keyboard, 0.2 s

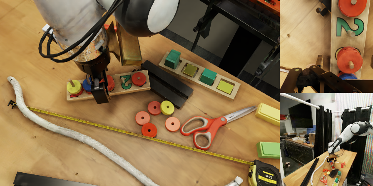R -87 532 299, 10 99 2, 14 1 -99, 78. Camera 555, 0 89 46, 100 0 0

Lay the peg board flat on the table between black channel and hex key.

> x40
